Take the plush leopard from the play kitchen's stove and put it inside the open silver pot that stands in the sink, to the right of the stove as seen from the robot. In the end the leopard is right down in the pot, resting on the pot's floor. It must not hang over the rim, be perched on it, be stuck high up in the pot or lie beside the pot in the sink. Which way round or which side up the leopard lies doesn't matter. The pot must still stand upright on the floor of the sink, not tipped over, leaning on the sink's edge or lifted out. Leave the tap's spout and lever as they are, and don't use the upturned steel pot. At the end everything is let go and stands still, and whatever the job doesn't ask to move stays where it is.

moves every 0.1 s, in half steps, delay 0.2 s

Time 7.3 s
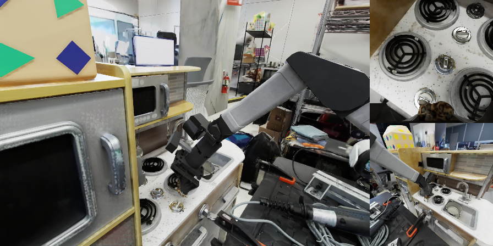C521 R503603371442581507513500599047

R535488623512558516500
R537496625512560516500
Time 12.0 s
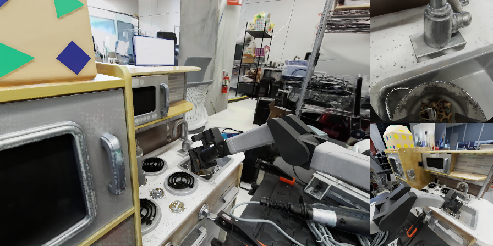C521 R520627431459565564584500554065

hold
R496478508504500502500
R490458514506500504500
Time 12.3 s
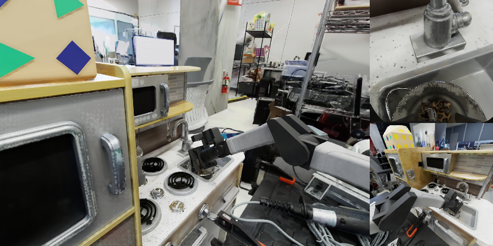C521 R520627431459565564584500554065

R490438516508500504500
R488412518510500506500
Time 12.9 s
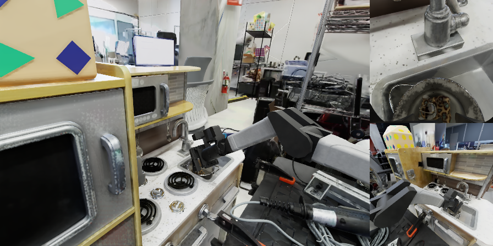C521 R522623429460567563584500554065

R514366478508500506510
R515390474504500504510
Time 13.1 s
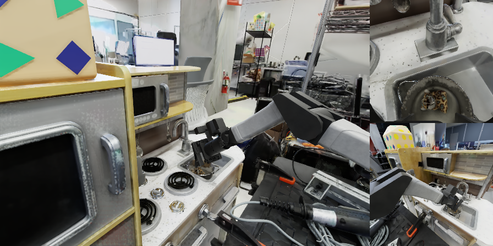C521 R524613426460567562584500554065

R510428484504500502505
R504458492
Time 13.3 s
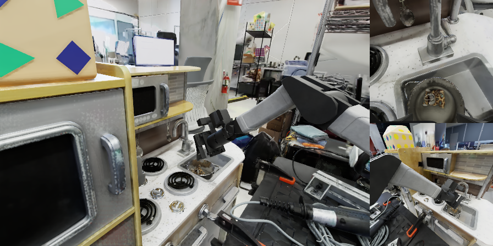C521 R525603423460566563584500554073

R500476500
R500482498
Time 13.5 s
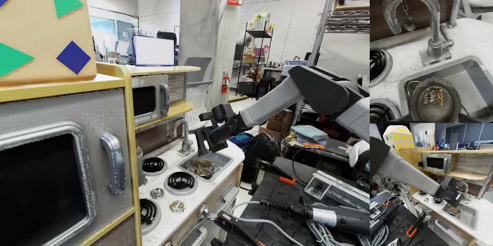C521 R526599422459565564584500554075

R500482498
R500482498
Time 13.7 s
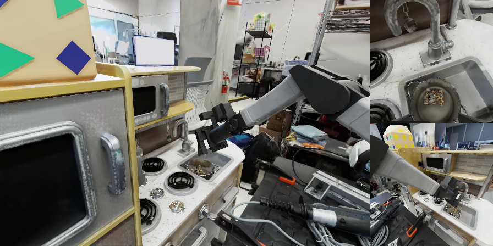C521 R526598422459565564584500554074

R498480500
R496476504
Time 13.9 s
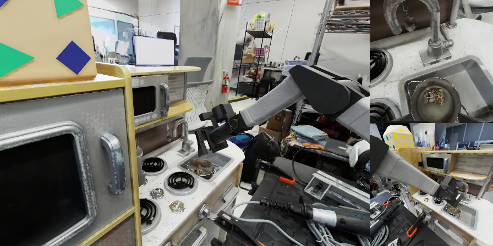C521 R526599422459566564584500554074

R496478506
R500486504
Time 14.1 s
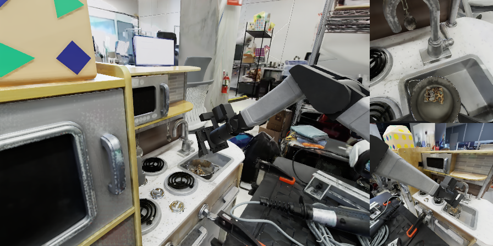C521 R526599421460566563584500554074

hold
R502506498
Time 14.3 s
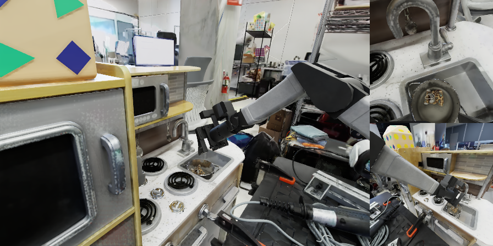C521 R526596422459565564584500554074

R502508498
R502508498
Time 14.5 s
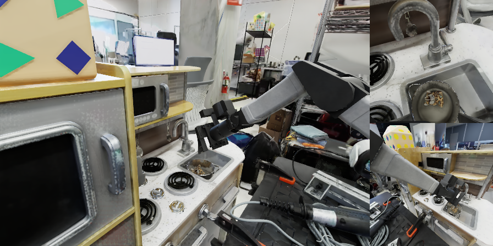C521 R526595422459564565584500554074

R502508498
R502508498
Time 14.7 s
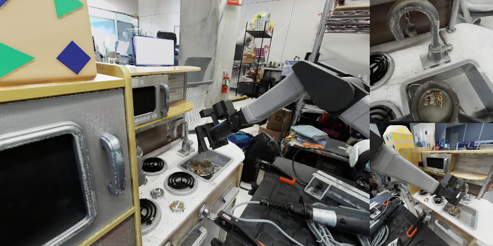C521 R526595422459564565584500554074

R502508498
R502508498
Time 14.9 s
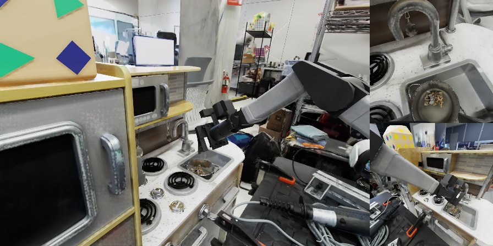C521 R526595422459564565584500554074

R502508498
R502508498
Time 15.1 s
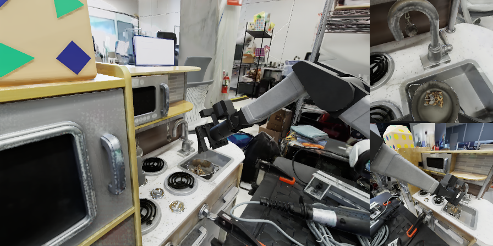C521 R526595422459564565584500554074

R500506498
R500506498
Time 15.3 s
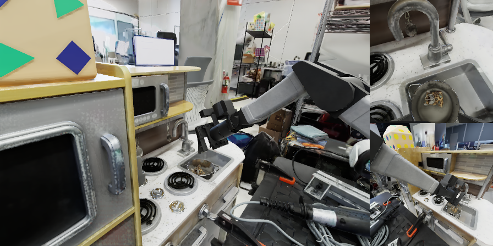C521 R526595422459564565584500554074

R500506498
R500504500
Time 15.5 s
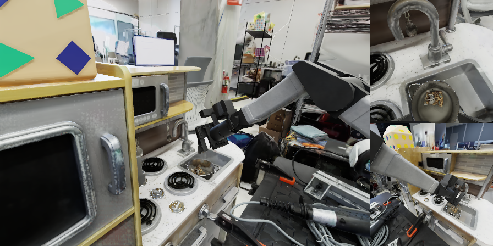C521 R526595422459564565584500554074

R500504500
R500504500
R500504500
done
